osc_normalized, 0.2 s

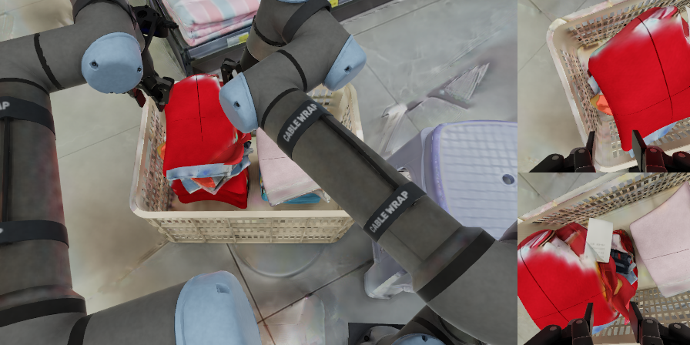R 517 94 491, -2 28 -96, -25 -93 -26, 42. L 492 291 511, -1 -1 -100, -25 -97 1, 42. Camera 56 42 1164, 40 2 -92, 3 -100 -1

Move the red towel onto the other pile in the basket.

[0.025, 0.008, -0.004, -0.010, -0.014, 0.073, 0.03, -0.033, -0.005, -0.003, 0.008, -0.008, 0.075, 0.04]
